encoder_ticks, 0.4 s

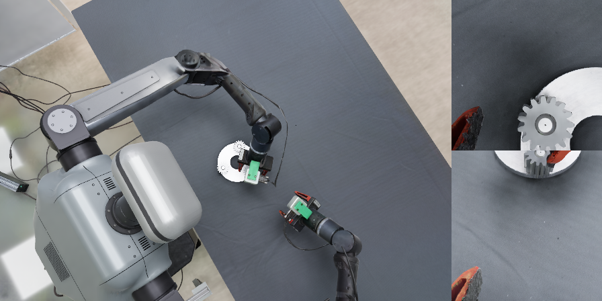R joints 22 128 -85 32 -61 -81, 400 -213 108, -23 67 -71, 94 33 0, 70. L joints -22 173 -93 -6 70 61, 352 -61 68, -36 -35 -87, -69 72 0, 69. Camera 246 -61 1231, 6 9 -99, 86 -52 0
2304,3507,1083,2414,1350,1132,70,1796,4012,993,1984,2848,2744,69

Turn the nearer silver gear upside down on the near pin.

2304,3507,1083,2414,1350,1132,70,1796,4009,992,1983,2852,2742,70
